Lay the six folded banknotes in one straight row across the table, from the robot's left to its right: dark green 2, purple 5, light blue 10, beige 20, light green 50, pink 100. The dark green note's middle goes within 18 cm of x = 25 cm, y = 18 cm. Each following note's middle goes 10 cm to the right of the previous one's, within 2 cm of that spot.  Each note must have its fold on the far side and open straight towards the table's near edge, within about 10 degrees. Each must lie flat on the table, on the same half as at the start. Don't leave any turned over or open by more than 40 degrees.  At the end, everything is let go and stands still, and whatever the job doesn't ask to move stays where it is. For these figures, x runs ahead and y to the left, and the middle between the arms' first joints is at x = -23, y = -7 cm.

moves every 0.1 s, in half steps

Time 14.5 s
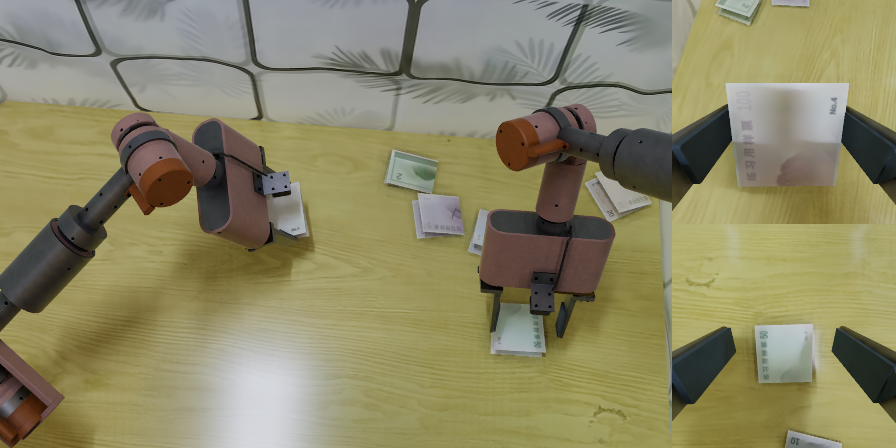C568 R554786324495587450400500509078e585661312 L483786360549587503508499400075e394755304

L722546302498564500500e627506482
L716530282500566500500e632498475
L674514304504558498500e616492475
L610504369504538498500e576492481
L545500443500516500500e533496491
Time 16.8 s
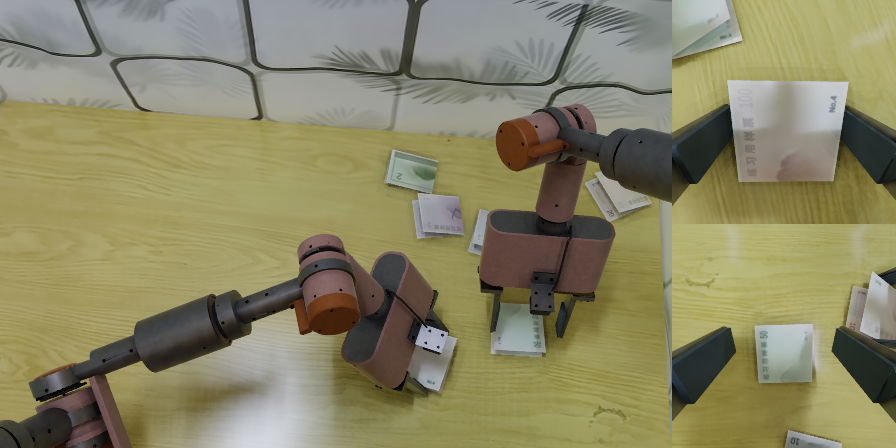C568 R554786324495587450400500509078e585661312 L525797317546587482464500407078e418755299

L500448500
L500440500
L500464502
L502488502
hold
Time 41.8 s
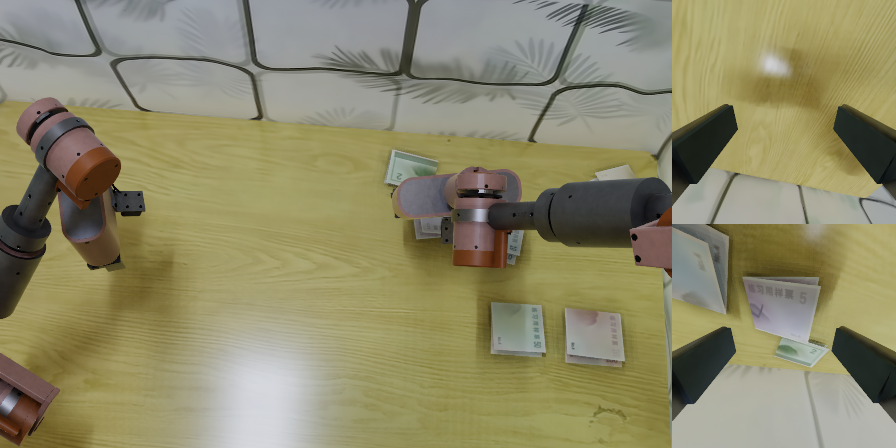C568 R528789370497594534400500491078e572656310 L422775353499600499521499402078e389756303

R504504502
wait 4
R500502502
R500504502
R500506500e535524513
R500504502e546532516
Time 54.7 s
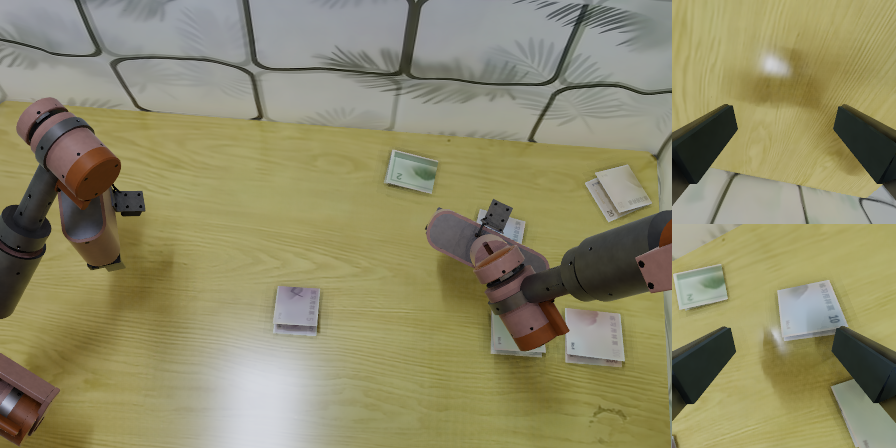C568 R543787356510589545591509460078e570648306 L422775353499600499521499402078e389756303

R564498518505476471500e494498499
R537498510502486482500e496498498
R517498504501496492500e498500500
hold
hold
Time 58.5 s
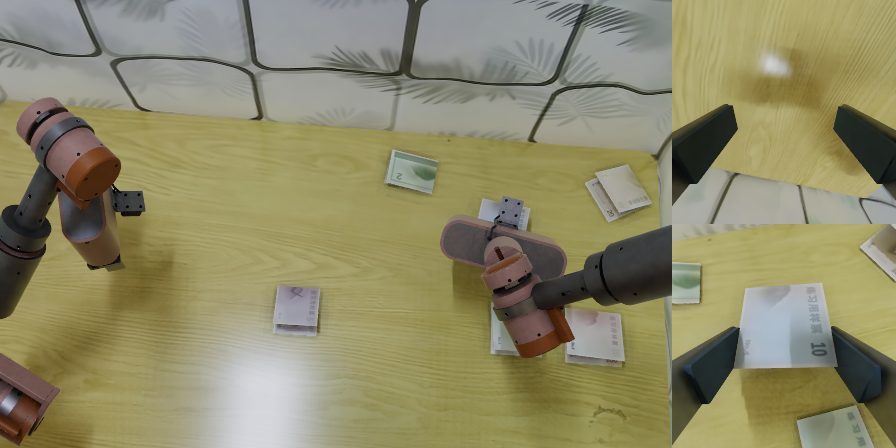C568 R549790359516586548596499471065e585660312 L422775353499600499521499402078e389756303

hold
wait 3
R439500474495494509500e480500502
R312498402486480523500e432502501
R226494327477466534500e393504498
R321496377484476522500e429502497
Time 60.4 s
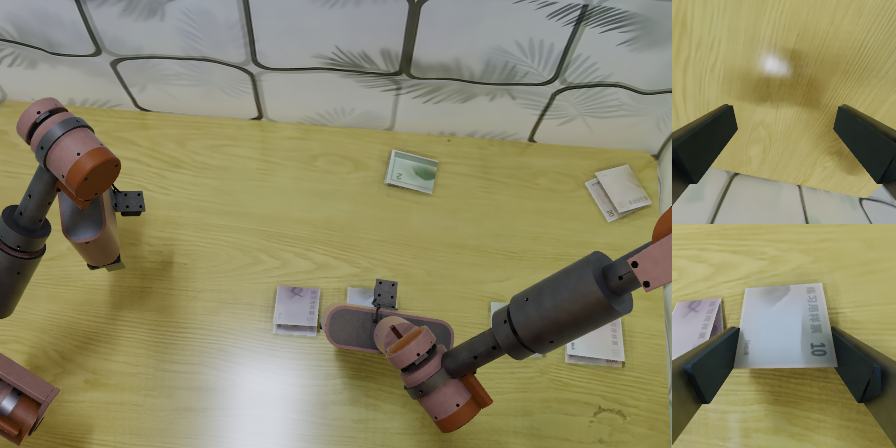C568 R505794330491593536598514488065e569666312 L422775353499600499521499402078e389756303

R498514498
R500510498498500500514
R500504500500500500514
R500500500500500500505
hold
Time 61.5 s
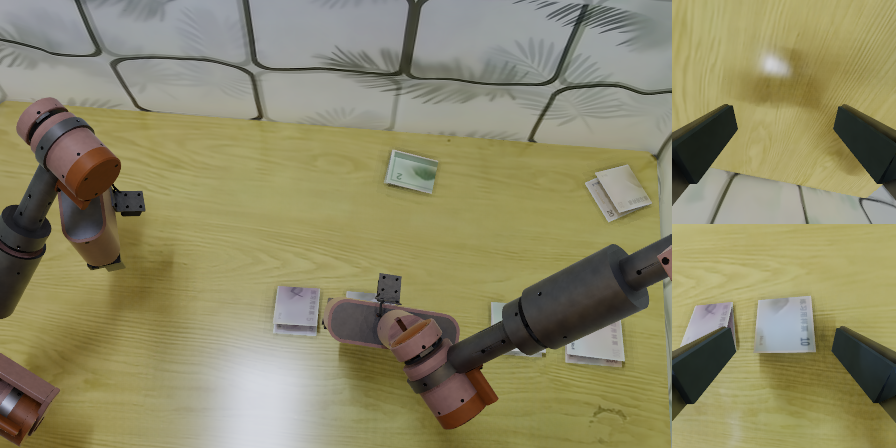C568 R506785329491593535598514488078e572660311 L422775353499600499521499402078e389756303

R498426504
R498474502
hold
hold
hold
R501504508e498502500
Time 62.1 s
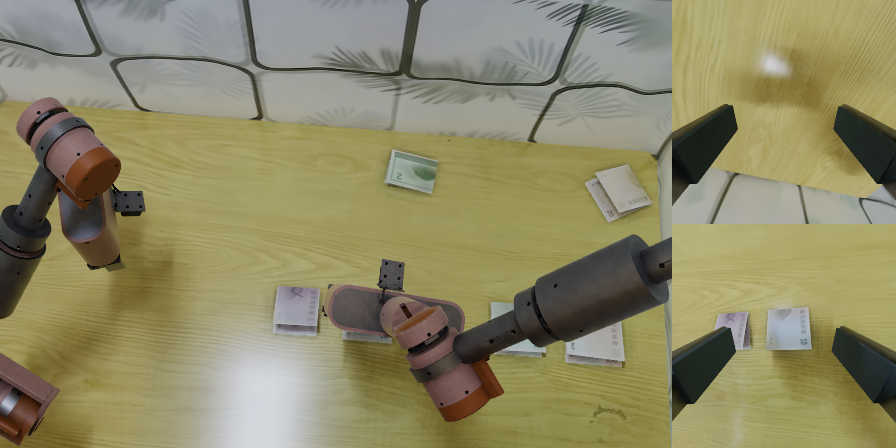C568 R506778330490593536598515488078e574654309 L422775353499600499521499402078e389756303

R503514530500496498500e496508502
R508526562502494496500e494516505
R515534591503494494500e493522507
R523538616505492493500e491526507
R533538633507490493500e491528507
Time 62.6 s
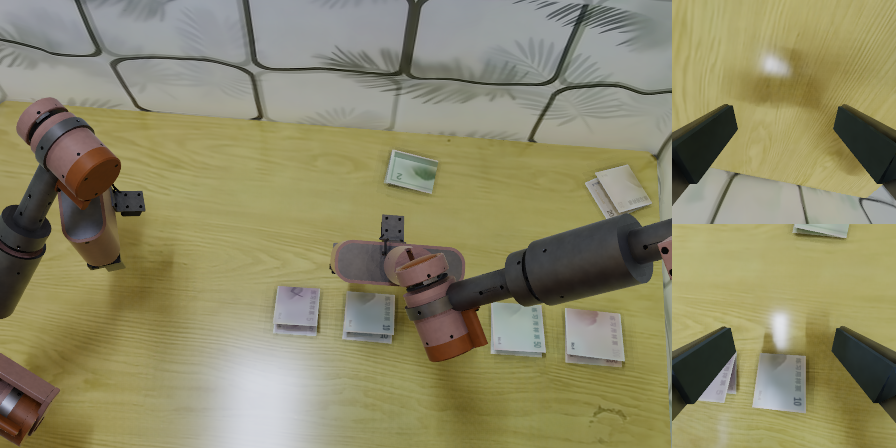C568 R509785351492592537599510497078e572658310 L422775353499600499521499402078e389756303

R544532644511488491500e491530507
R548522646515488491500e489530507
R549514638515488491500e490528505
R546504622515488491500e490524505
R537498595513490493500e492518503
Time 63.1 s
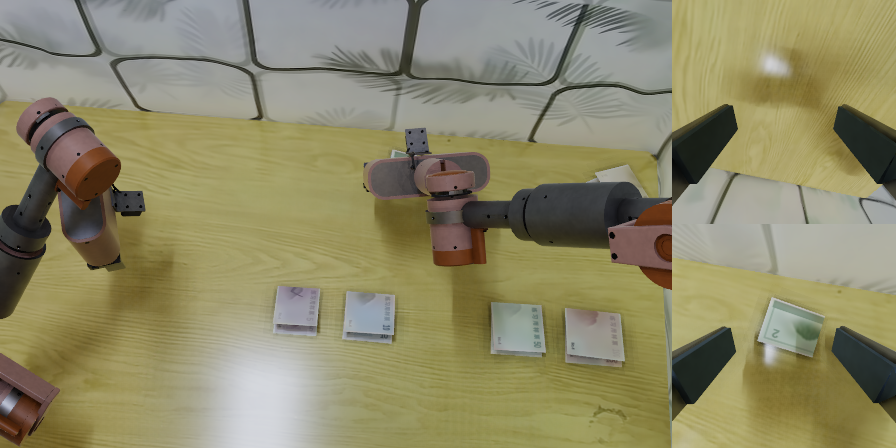C568 R520789384494588547599501511078e570665312 L422775353499600499521499402078e389756303

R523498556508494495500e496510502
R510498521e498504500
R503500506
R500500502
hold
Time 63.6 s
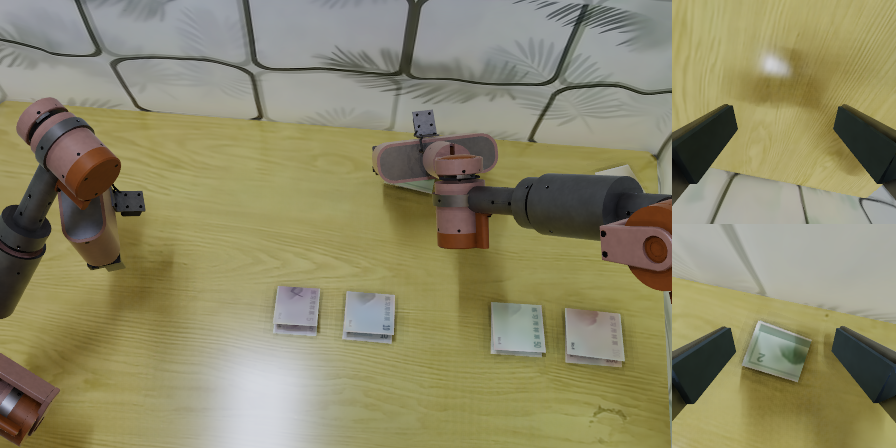C568 R522788389495587549599499512078e570666312 L422775353499600499521499402078e389756303

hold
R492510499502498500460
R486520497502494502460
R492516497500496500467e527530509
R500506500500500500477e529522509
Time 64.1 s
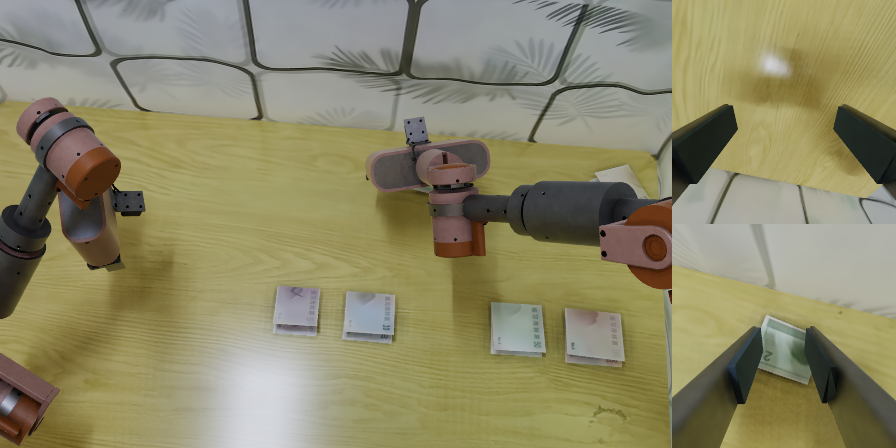C568 R520791388493587550599499515029e570669313 L422775353499600499521499402078e389756303

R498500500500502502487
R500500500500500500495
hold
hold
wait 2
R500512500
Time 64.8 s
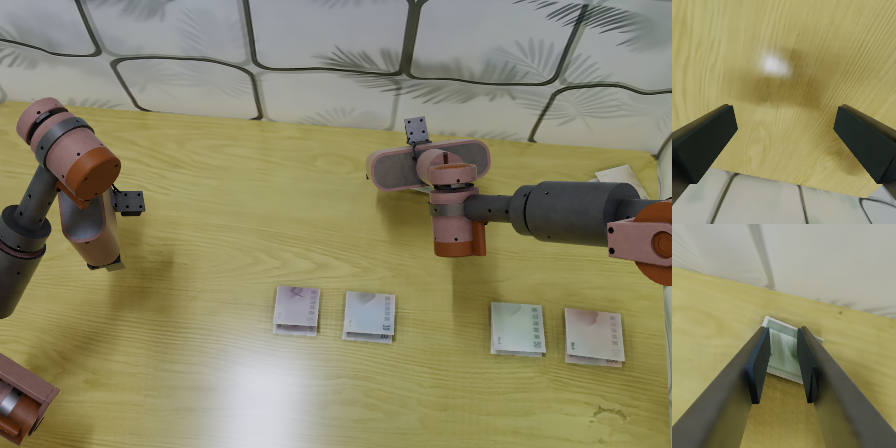C568 R520792389493586550599499515021e572671313 L422775353499600499521499402078e389756303

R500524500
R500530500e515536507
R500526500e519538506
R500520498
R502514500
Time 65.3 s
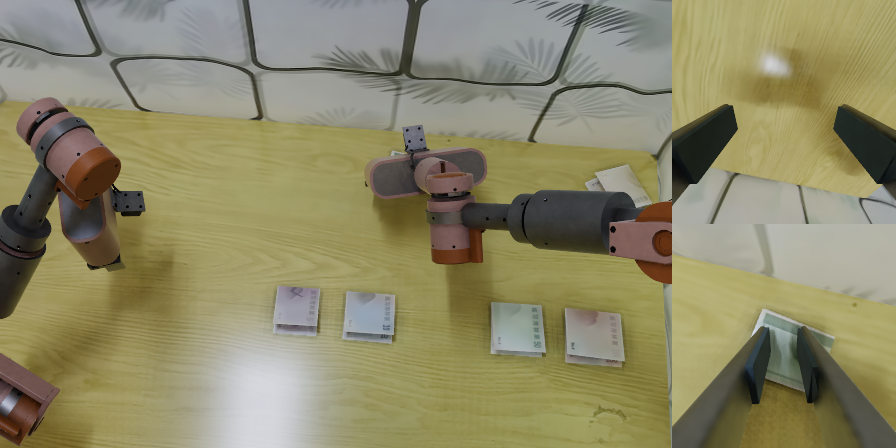C568 R520797388493587550599499515021e574677314 L422775353499600499521499402078e389756303

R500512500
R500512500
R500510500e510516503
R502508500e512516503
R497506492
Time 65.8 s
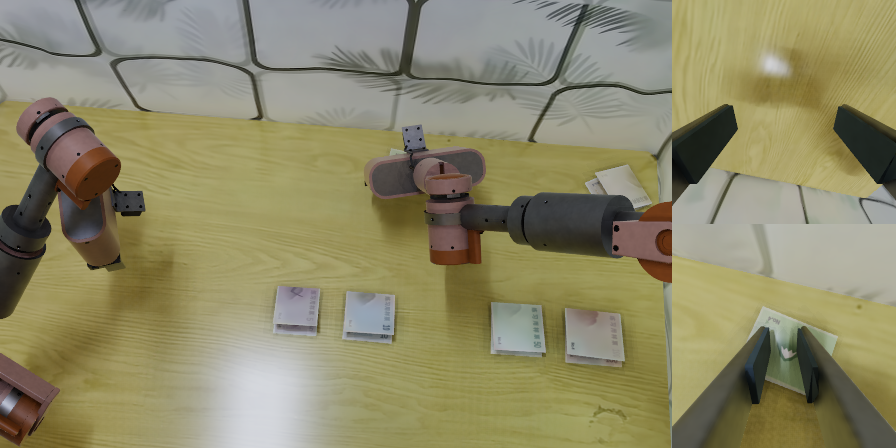C568 R519798390493586551599499515021e575680315 L422775353499600499521499402078e389756303

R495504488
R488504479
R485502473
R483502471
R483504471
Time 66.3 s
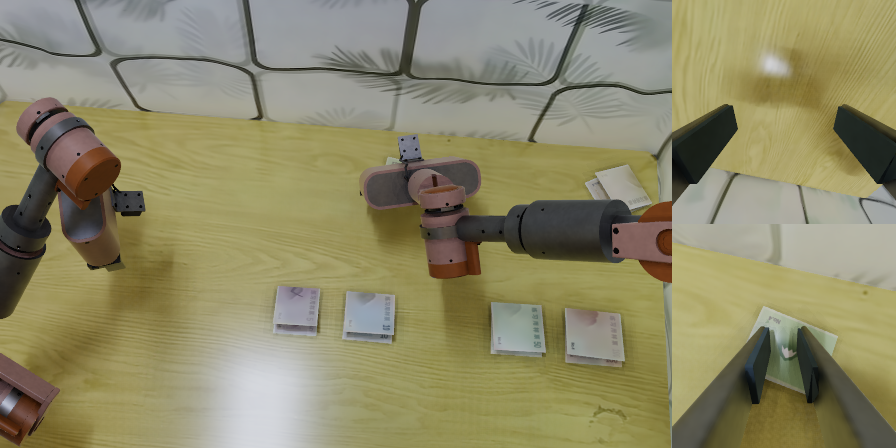C568 R518798385494586551599499514021e574679315 L422775353499600499521499402078e389756303

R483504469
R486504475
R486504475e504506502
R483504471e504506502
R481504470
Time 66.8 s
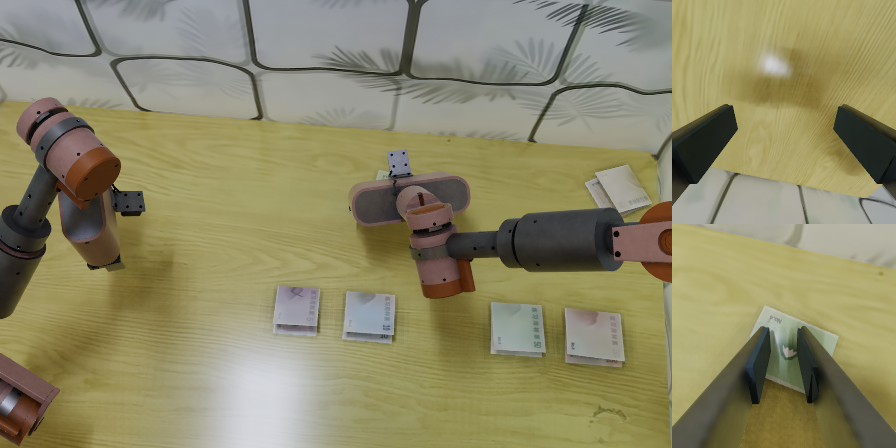C568 R514798380494586551599499514021e574679315 L422775353499600499521499402078e389756303

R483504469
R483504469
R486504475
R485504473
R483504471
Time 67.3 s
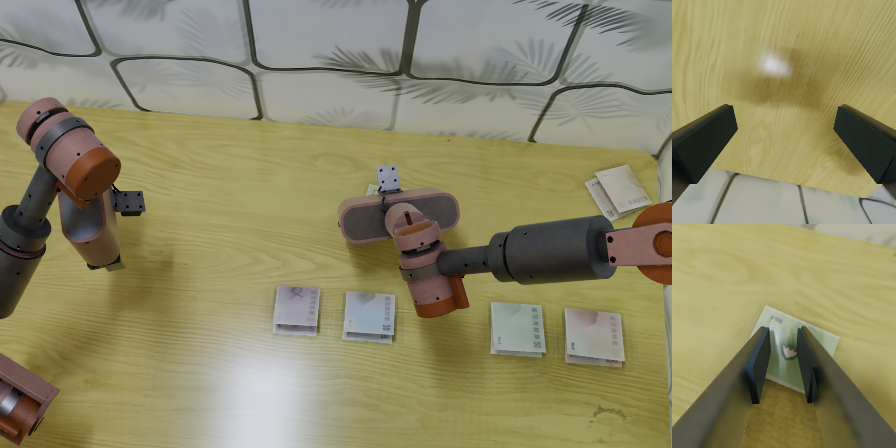C568 R510798374494586551599499514021e572679314 L422775353499600499521499402078e389756303

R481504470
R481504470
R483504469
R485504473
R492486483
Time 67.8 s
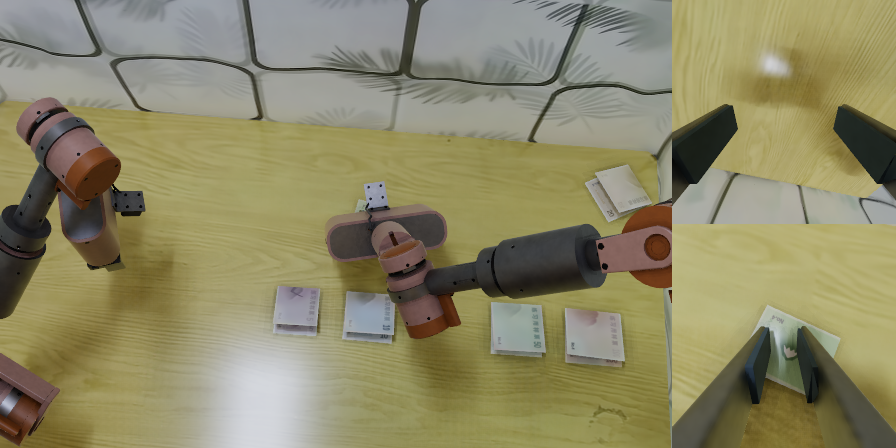C568 R506798368493586551599499514021e570678314 L422775353499600499521499402078e389756303

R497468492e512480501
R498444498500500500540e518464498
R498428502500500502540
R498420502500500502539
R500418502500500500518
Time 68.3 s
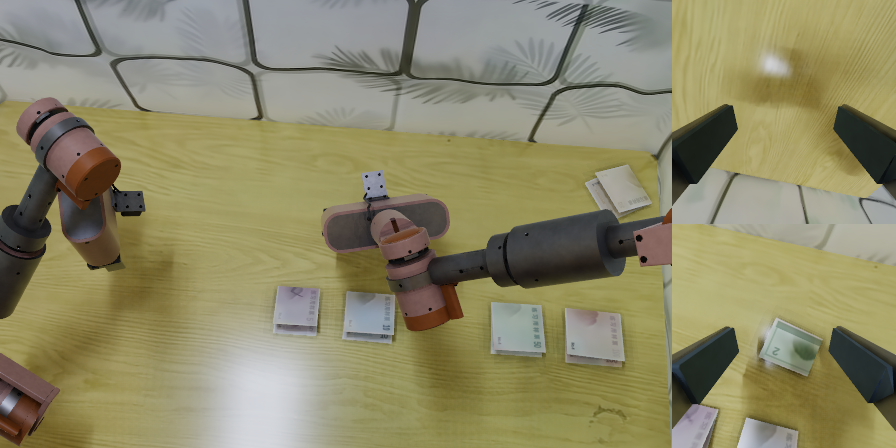C568 R505784366493587549599500515076e573668313 L422775353499600499521499402078e389756303

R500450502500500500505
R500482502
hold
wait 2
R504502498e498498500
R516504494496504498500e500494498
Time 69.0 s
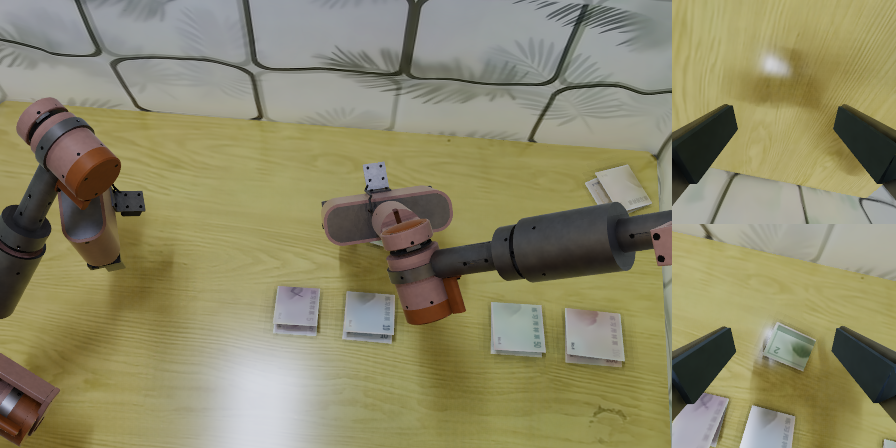C568 R506780366493587549599500515078e573663312 L422775353499600499521499402078e389756303

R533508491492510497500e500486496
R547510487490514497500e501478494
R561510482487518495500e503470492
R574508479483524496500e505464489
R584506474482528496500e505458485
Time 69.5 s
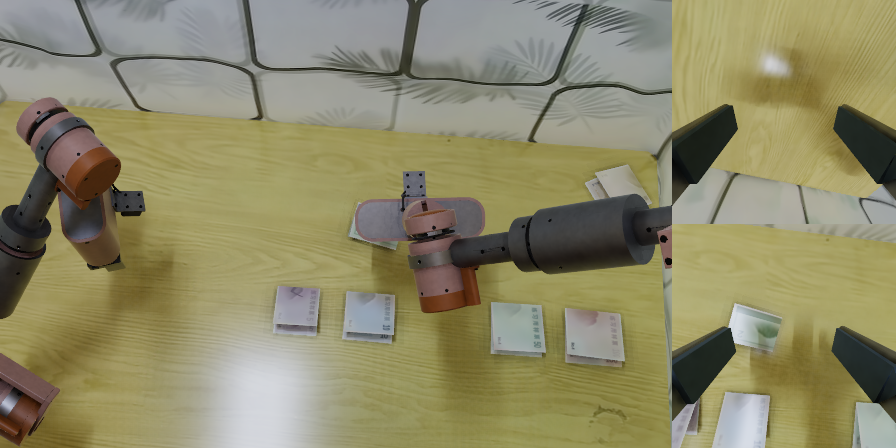C568 R521782361503592538600497498078e574657310 L422775353499600499521499402078e389756303

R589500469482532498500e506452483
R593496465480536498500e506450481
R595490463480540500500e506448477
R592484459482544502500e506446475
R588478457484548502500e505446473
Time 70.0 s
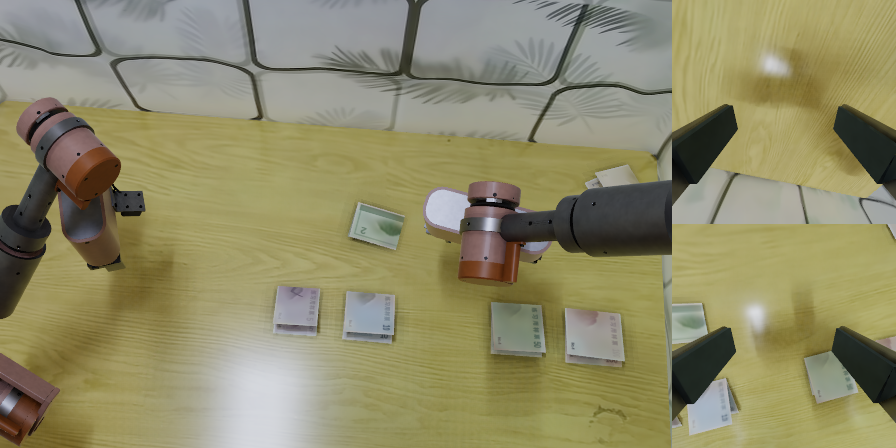C568 R544781350513597518593494464078e576644305 L422775353499600499521499402078e389756303

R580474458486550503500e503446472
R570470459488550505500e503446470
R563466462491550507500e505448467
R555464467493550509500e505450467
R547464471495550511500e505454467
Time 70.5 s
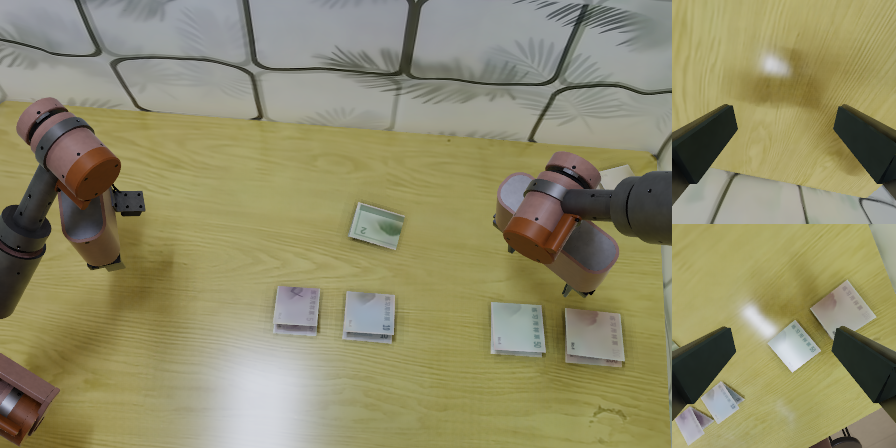C568 R559773340511599503568495427078e577631297 L422775353499600499521499402078e389756303

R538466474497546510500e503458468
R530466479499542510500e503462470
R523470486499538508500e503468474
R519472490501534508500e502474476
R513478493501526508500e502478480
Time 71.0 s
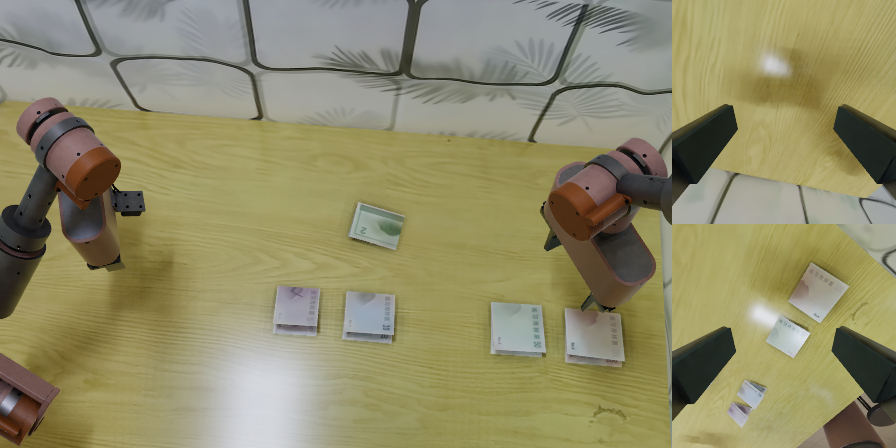C568 R565766335502600499540498408078e577623290 L422775353499600499521499402078e389756303

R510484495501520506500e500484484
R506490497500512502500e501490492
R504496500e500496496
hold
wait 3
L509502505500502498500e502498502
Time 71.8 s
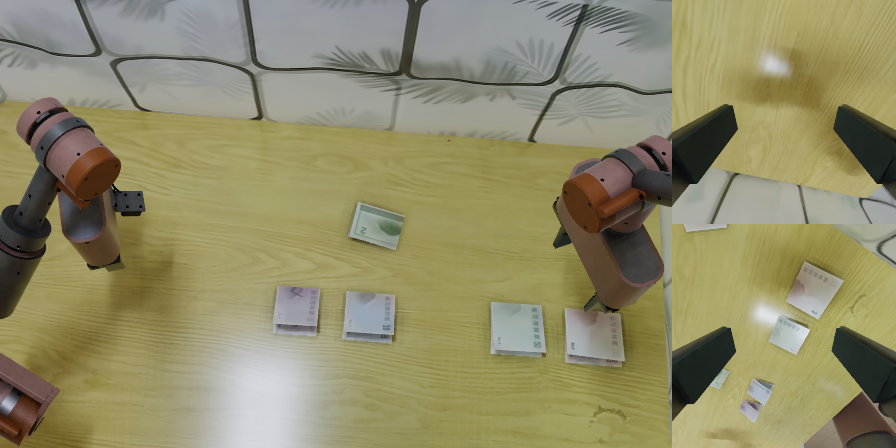C568 R566764335501600500533499406078e578621289 L423775353500600499521500402078e390756304

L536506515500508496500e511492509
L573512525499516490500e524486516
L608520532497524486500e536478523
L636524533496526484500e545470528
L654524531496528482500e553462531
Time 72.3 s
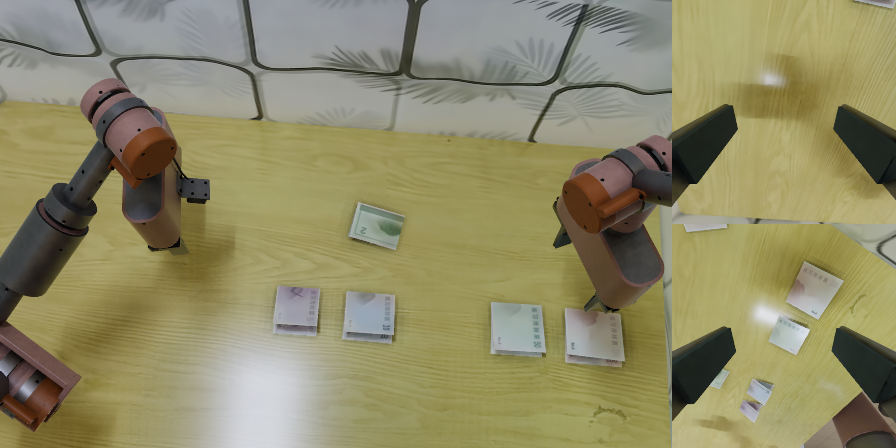C568 R566764335501600500533499406078e578621289 L447780360511599497503497400078e397751308

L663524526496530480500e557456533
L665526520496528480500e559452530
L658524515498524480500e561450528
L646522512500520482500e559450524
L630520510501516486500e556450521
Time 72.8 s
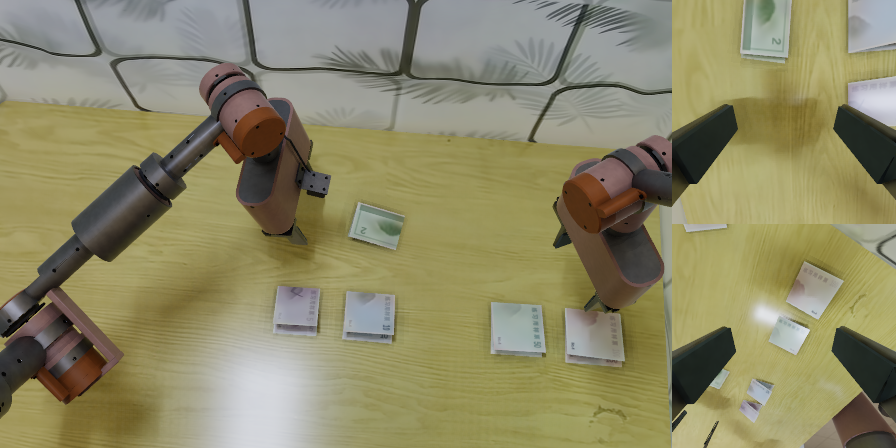C568 R566764335501600500533499406078e578621289 L487786365527596492480497402078e411739315

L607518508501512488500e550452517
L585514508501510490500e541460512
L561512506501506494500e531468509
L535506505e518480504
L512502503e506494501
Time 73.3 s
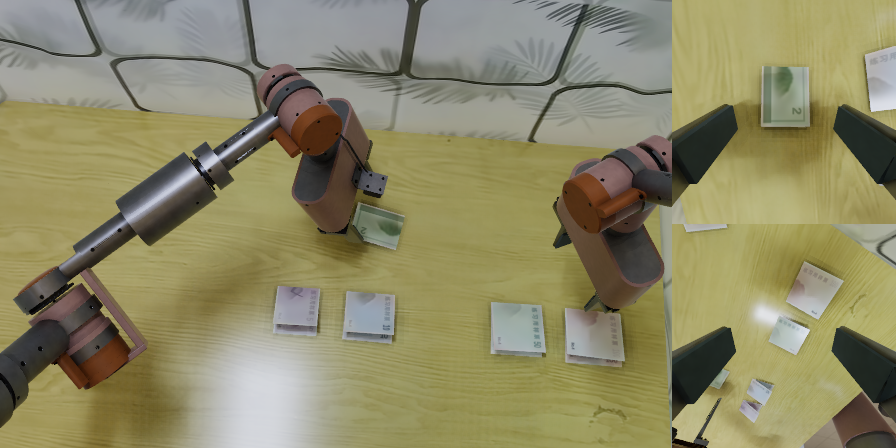C568 R566764335501600500533499406078e578621289 L504789366533594491474499403078e420731318

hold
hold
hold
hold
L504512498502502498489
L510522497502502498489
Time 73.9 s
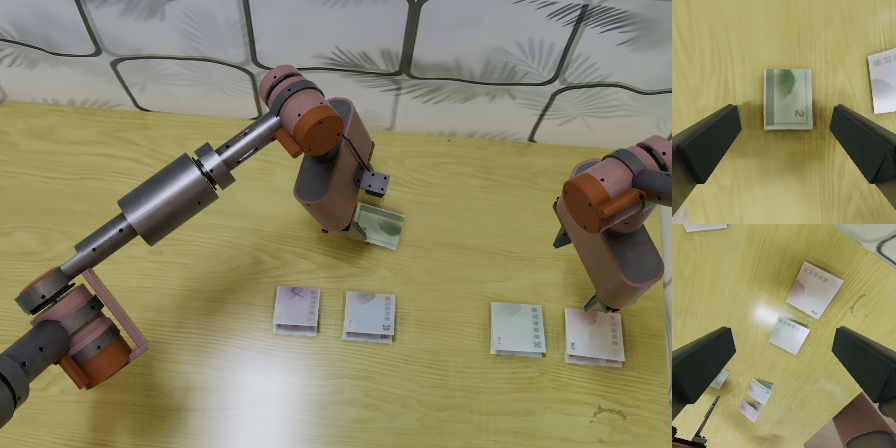C568 R566764335501600500533499406078e578621289 L505790367533594491473501404070e420731318

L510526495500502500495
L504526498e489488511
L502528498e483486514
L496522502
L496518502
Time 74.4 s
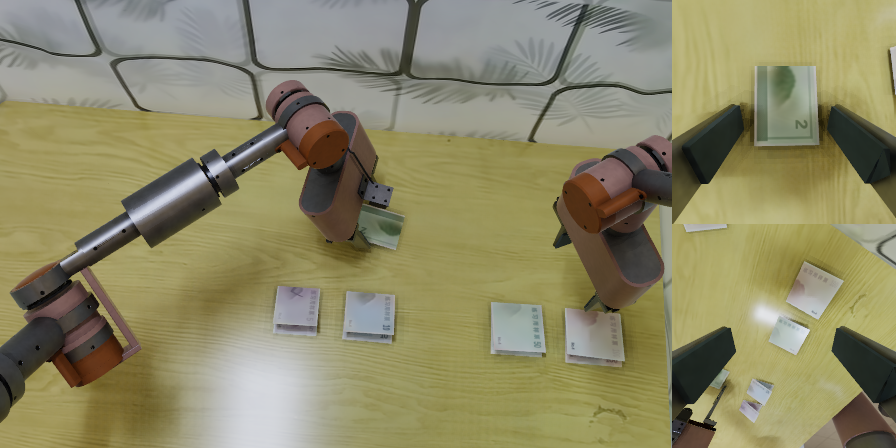C568 R566764335501600500533499406078e578621289 L506796366533594491472500404067e419730319

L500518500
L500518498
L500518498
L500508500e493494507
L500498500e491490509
